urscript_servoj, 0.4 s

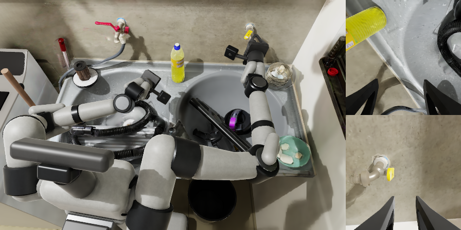R joints -33 60 -22 -89 -20 4 4, 698 -400 327, 100 1 2, -2 -7 100, 25. L joints -36 28 -61 -119 -79 42 -78, 558 -7 156, 66 -1 -75, -66 47 -59, 58. Torso joints 702. Base. Camera -98 -229 963, 54 11 -84, 16 -99 -2
servoj([-0.5751, 1.0444, -0.3868, -1.5547, -0.3463, 0.0705, 0.0779]) # right
rq_move(183) # right
servoj([-0.6370, 0.4914, -1.0652, -2.0751, -1.3740, 0.7407, -1.3534]) # left
rq_move(91) # left
set_torso([0.702])
set_base([0.000, 0.000, 0.0000])

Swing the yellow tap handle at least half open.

servoj([-0.4772, 1.1625, -0.3240, -1.7138, -0.2834, 0.1154, 0.0749]) # right
rq_move(181) # right
